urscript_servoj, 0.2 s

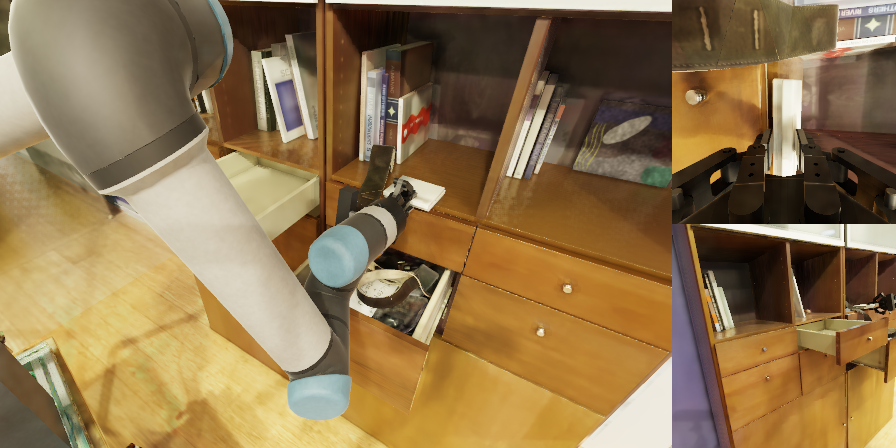R joints -229 -20 86 -226 -32 -107, 731 -316 364, 97 18 -18, 17 3 98, 21. Camera 205 -594 708, 61 55 -57, 68 -73 1
servoj([-3.9957, -0.3514, 1.4970, -3.9442, -0.5594, -1.8636])
rq_move(193)

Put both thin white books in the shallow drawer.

servoj([-4.0040, -0.3847, 1.5297, -3.9367, -0.5523, -1.8716])
rq_move(254)
